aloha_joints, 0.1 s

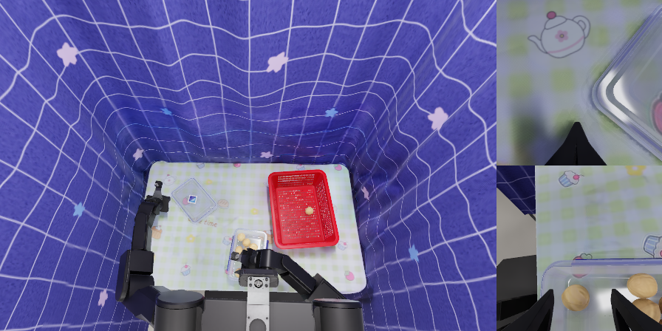R joints -6 14 49 -115 -31 27 73, 190 76 100, -1 66 -75, 99 -11 -11, 50. L joints 17 -39 -9 66 37 -16 -47, 494 444 27, 57 -7 -82, -13 -99 -1, 0. Camera 21 8 1299, 46 3 -89, 3 -100 -2
[0.301, -0.677, -0.151, 1.144, 0.651, -0.280, -0.823, 0.00, -0.102, 0.236, 0.851, -2.003, -0.545, 0.465, 1.267, 0.50]

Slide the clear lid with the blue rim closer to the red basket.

[0.324, -0.642, -0.170, 1.137, 0.630, -0.263, -0.823, 0.00, -0.023, 0.319, 0.736, -2.157, -0.466, 0.361, 1.168, 0.56]
